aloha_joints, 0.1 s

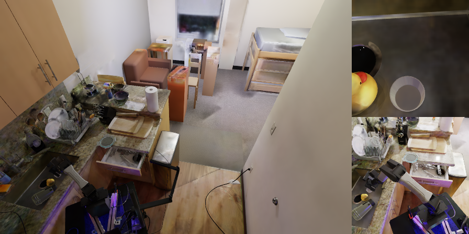R joints 30 155 95 16 -15 -14, 482 323 -66, 47 58 -67, 78 -63 0, 74. Camera -786 -352 1499, 67 -29 -68, -40 -92 0
[0.532, 2.709, 1.663, 0.284, -0.267, -0.240, 1.00]

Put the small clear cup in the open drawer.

[0.564, 2.851, 1.908, 0.108, -0.224, -0.234, 1.00]
